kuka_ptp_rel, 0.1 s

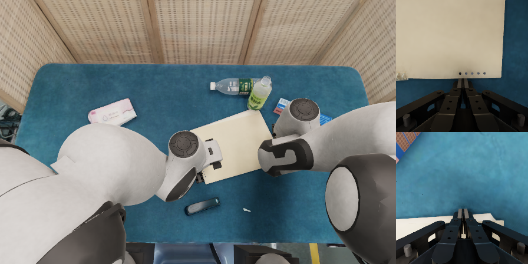R joints 5 18 -11 -148 -19 168 40, 442 -301 21, 4 -13 -99, -95 -32 0, 1. L joints -18 16 -15 -155 1 176 -6, 341 -1 21, 4 -11 -99, -95 -30 -1, 1. Camera 153 6 883, 36 -1 -93, 3 -100 2

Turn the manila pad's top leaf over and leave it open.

R: PTP_REL {A1 0.06, A2 0.07, A3 0.05, A4 -0.21, A5 -0.11, A6 0.36, A7 0.08}
R: GRIP(0.8)
L: GRIP(0.0)
